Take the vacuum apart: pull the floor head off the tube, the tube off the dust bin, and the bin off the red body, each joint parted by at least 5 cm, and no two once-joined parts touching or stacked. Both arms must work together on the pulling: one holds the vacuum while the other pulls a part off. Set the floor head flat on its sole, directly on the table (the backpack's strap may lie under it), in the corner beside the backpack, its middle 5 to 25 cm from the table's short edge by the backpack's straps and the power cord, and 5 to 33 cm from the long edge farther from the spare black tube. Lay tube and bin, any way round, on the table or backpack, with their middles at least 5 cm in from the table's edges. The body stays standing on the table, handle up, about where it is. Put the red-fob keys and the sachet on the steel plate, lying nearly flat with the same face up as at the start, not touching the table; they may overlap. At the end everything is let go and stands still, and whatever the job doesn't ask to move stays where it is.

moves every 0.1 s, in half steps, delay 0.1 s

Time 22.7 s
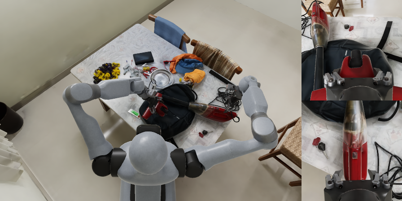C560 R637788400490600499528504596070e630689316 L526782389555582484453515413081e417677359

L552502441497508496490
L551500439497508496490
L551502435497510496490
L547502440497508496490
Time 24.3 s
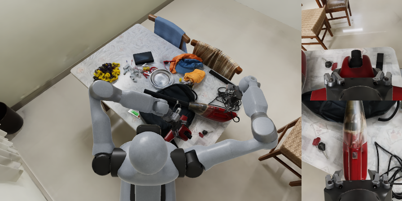C560 R637788400490600499528504596070e630689316 L565788348559575470440516421081e439690373

L542536455493502493490
L542542457495502495490
L535546462495500497490
L524554470e519584517
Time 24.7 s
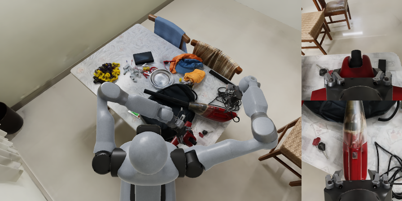C560 R637788400490600499528504596070e630689316 L573796340561572468441516421081e446703378

L519564477e511598517
L521554477493500497490
L516556483
L507570491e507576503
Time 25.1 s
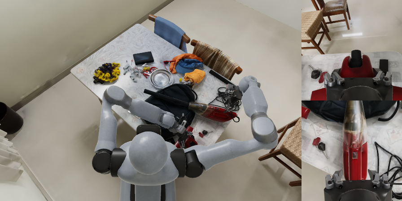C560 R637788400490600499528504596070e630689316 L577808337562571467441516421081e449718380

L502572490e502582502
L502552488
L501540494
L501526494
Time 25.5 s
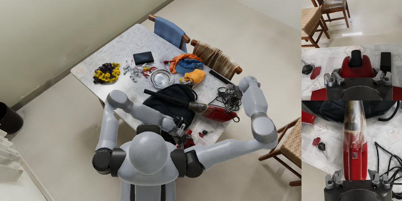C560 R637788400490600499528504596070e630689316 L578821336562571467441515421081e450730380

L501518494e498528498
L503506495498500500514e496524499
L501500494498500500510
L501498494498500498509
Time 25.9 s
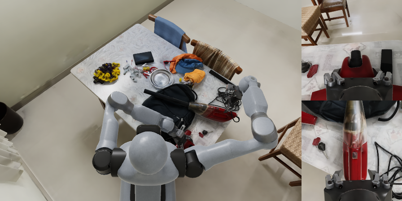C560 R637788400490600499528504596070e630689316 L578824336562571467441515421084e450733380

L499498496
L499498496
L501498494
L501498496
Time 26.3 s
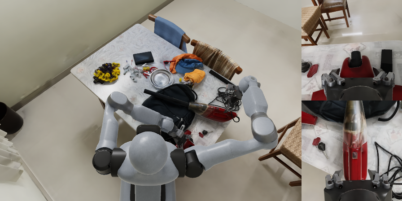C560 R637788400490600499528504596070e630689316 L578824336562571467441515421089e449733380

L492460501
L483422507
L484404517
L484406517
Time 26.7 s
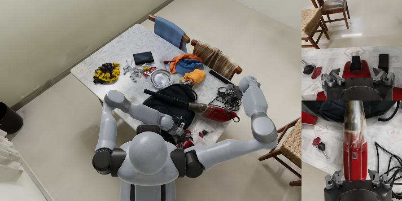C560 R637788400490600499528504596070e630689316 L575814337562571466441514421089e446728380

L493406521
L500406526e479458497
L509408531e487458496
L513408534
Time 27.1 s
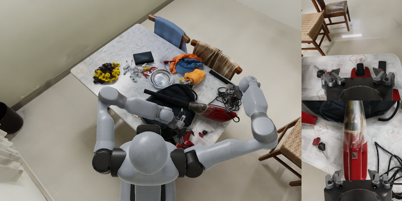C560 R637788400490600499528504596070e630689316 L574795340562571466440514421089e441719380

L510444525
L504482514
hold
hold
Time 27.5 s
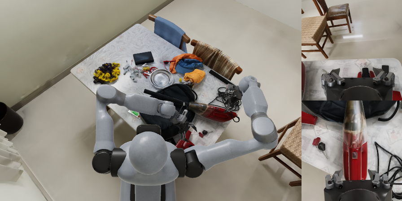C560 R637788400490600499528504596070e630689316 L576786344563570467441515421089e440714379

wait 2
L509502521504498497500e502504500
L533502572508492489500e500526502
L557504635515482479500e499554504
L563510687518474473500e496576503
L550524715520470473500e494588499
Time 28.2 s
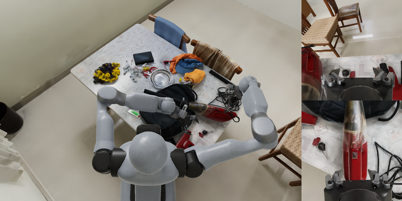C560 R637788400490600499528504596070e630689316 L583787363572566478449528419089e440721380

L524544723523470478500e493592495
L501556700520472487500e495584493
L484556658515476492500e496568490
L484538596509486495500e497542492
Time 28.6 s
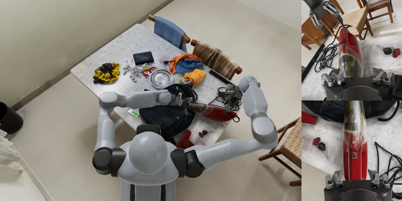C560 R637788400490600499528504596070e630689316 L587796405582557503470547417089e439737379

L492516538502494498500e497518496
L501498508
L504494499
L504498499
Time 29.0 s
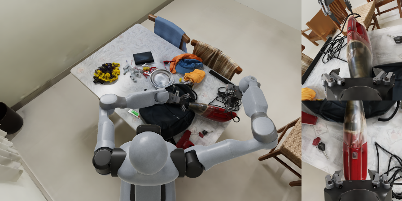C560 R637788400490600499528504596070e630689316 L585799413582556508474550417089e439741378

hold
hold
L502498498
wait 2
R501504504 L498510498
R501510506 L495522497
R499514506 L493532493e500486502
R499512506e485480519 L489534496e501478504
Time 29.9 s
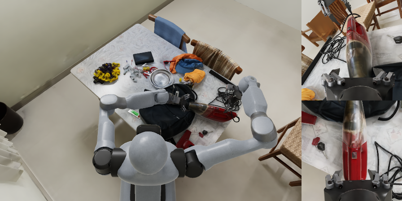C560 R637790400490600499528504596070e629689317 L586801412583555508475550417089e439742378

R499514504e481476519 L500528500
R506518497 L516520502
R501524496 L524518500
R498522498 L521522503e531486505
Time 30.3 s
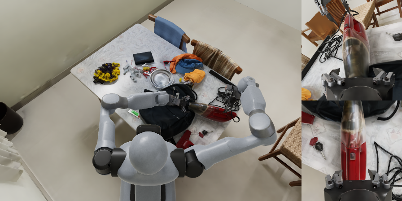C560 R637792401491600499528503596070e627686320 L587806412583556508474550417089e442740379

R496522499e492492511 L521524503e533482505
R494522499e488488514 L519522507
R499522494 L519520507
R497520494 L517518505
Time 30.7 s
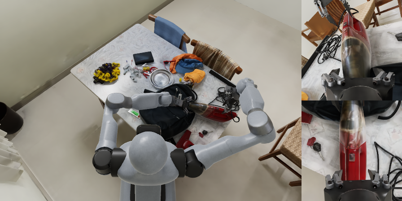C560 R637796401490600500528503596070e626685322 L592809413583556508474550417089e448739379

R495516497 L510516502
R496514499 L509512503e516490502
R498510498500500500460 L504508501502500502460e512486502
R498506498500500500460e495494505 L498504502502500502460
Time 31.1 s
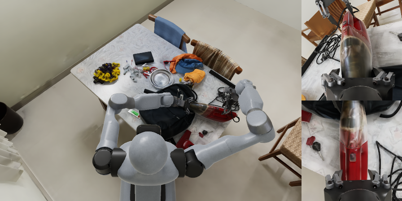C560 R637799401491600499528504596064e626686323 L595811413583556507474549417086e451740379

R498502500500500500460e495492505 L497500505502500500460
R501502504502500500460 L498500502502500500460
R498502502502500500460 L498500502500500500460
R498502502502500500460
